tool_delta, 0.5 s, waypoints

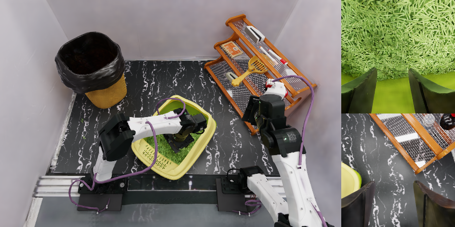R 316 683 404, 19 53 83, 97 0 -23, 55. L 36 890 342, -13 98 14, 80 2 60, 47. Camera 956, -1 86 50, 100 1 0

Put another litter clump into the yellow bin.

R500500500500500500501 L472510539503484490501
